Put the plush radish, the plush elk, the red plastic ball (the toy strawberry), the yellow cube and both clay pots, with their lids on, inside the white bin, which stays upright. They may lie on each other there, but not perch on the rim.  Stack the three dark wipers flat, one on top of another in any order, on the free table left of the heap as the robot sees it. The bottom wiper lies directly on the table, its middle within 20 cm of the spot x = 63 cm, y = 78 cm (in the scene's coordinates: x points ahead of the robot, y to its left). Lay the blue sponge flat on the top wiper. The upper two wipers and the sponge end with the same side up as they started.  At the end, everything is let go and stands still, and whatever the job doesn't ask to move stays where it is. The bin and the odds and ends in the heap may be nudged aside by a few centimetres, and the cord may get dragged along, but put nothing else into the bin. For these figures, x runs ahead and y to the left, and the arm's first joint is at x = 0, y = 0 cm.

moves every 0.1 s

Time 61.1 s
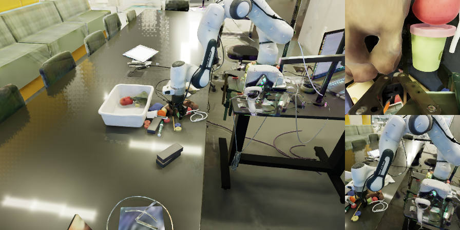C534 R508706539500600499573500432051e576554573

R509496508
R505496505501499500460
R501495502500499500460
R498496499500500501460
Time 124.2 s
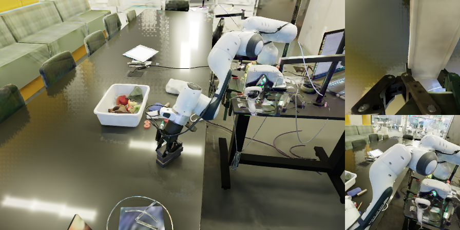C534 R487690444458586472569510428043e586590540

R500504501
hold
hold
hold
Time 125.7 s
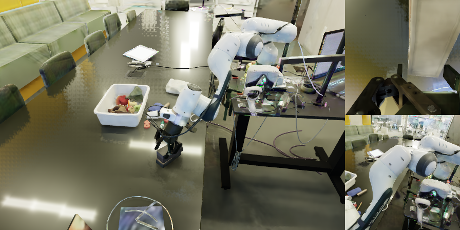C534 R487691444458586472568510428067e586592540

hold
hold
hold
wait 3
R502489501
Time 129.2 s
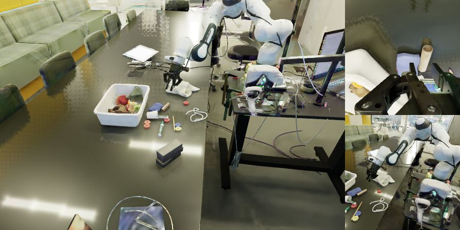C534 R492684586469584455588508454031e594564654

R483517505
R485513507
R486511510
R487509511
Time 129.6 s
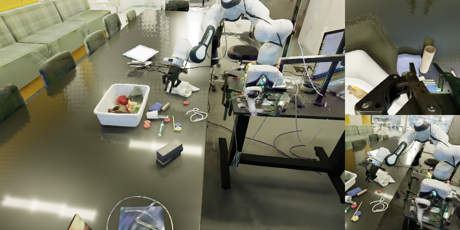C534 R490687586469583454589507454031e593568655

R490506510
R494505507
R498503504
R501502502
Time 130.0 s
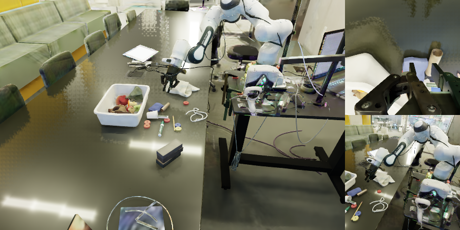C534 R488688588469583455588507453031e592570655

R502500500
R502499500
R502499500
R502498501
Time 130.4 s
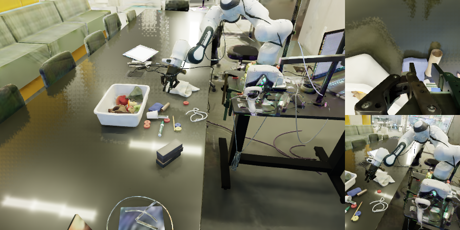C534 R488688587469583454588507453031e592570655

R502498501
R502498501
R502498501
R502498501
R502498501
R497503498501498500500
R492509495
R486519490500497499500
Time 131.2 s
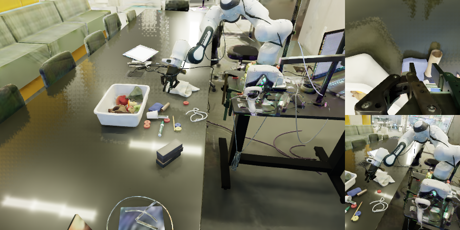C534 R488689587470584455589507454031e591571654

R480528486500497499500
R478535482
R479540480
R482538482
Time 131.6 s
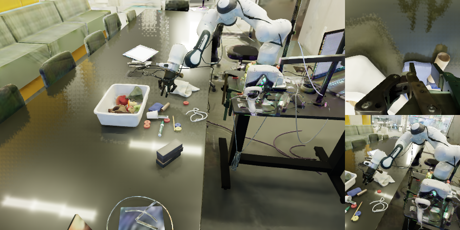C534 R484696583471585455590507457031e586575650

R485534485
R486529488
R487526490
R491519493
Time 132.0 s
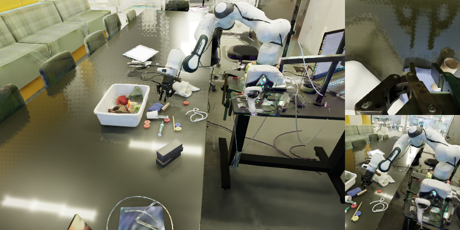C534 R482702580472585455590507457031e583581647

R496513495
R498509497498501501540
R498507498498501501540
R498507497498501501540
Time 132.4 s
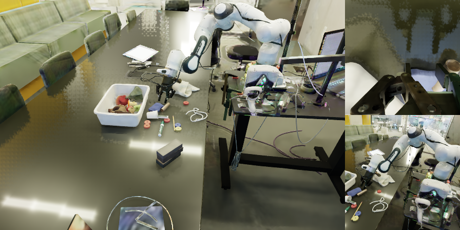C534 R482703579472585455590507457049e582582646

R498507497498501501531
R498507497498501501521
R498508497498500501512
R498507497
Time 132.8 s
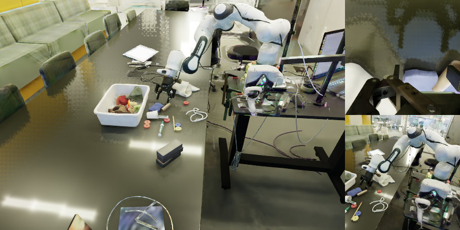C534 R482704579472585454590507457075e582583646

R498506498
R498503499
R498500499
R498498500
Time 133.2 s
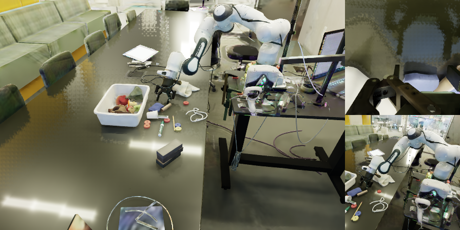C534 R481706578471584454590507457075e582585646

R499497500
R500497500
R501498500
R498499494
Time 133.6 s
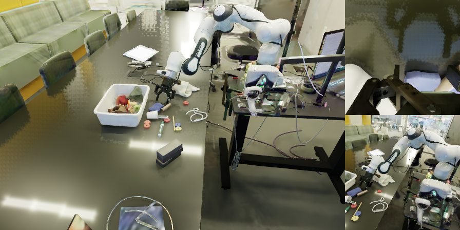C534 R481705578471584454590507457075e582585647

R496501487
R492502480
R489504475
R486505474
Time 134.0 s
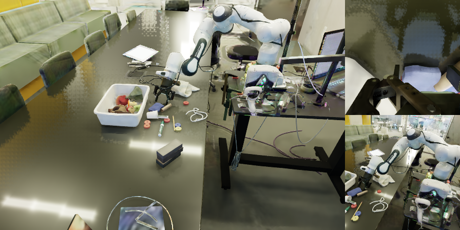C534 R479705573471583452590508458075e580586645

R485506474
R489505482
R493505491501502498500
R496504498501503498500
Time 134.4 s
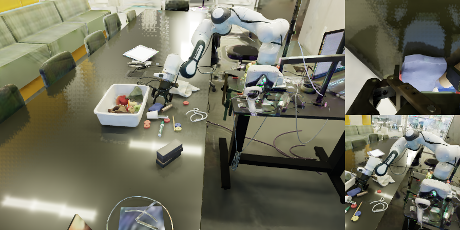C534 R476705568471583452591508458075e578588641

R498504501501503498500
R499504501501502498460
R499504500501502498460
R500504500501502498460
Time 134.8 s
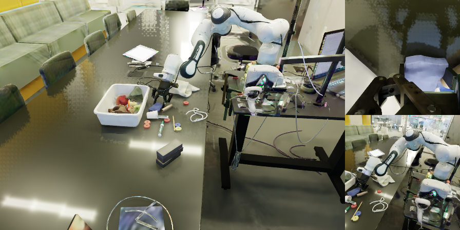C534 R476705568471583453590507457057e577588640

R500503500501501499460
R500502500501500499460
R500501501501500499460
R501500501501500499460
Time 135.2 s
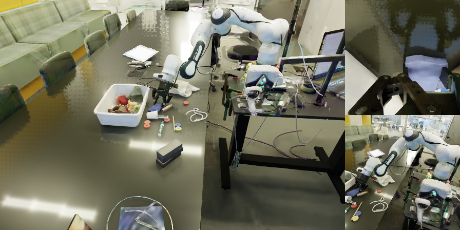C534 R476706567471583453590507456052e577588639

R501500502
R502500502
R502500502
R502500502
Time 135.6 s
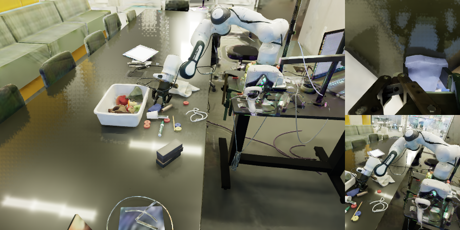C534 R475706567471584453590507456052e577588639

R502500502
R502500502
R502500501
R502500501
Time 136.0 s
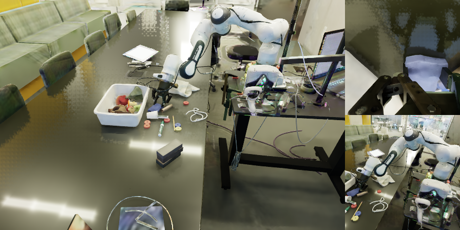C534 R475706568471584454590507456052e576587639

R502500500
R502500500
R502500499
R502500499
R502500499
R502500499
R502500499
R502500499
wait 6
R502491500
R504482499
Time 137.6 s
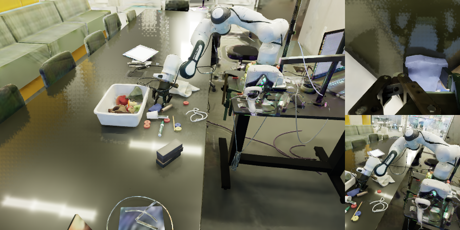C534 R476706568472584454590506457051e577586639

R508469498
R511456498500502500490
R516440494500504500490
R521428490500505501490
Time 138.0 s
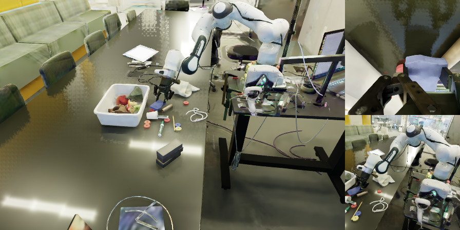C534 R480696567472585455589505455051e578576639

R527422478501506501490
R532420469501507500490
R531435450502508500490
R527450434502508500490
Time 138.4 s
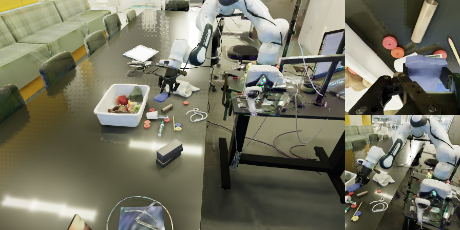C534 R489678557471586457586504449051e581557632

R520468421503508500490
R513479414503508501490
R508484412502508502490
R505485411501508503490
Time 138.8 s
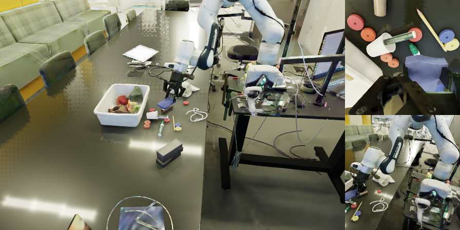C534 R496674533471588463582503442051e579544607

R504487411501507503490
R503489410500507502490
R504492408500506502490
R505496407500506501490
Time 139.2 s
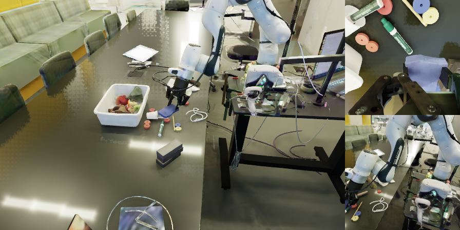C534 R500671507467589467576504436051e582540582

R507500407500506500490
R508503407501506500490
R508507409501505499490
R507512411502505499490
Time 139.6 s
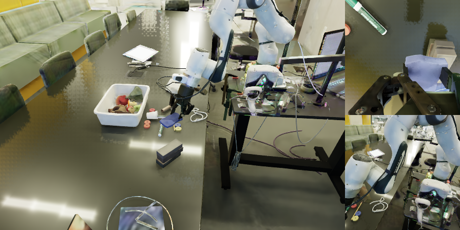C534 R505668482465589471571505430051e587542564

R503521422501504499490
R499528432
R493539450
R489548464
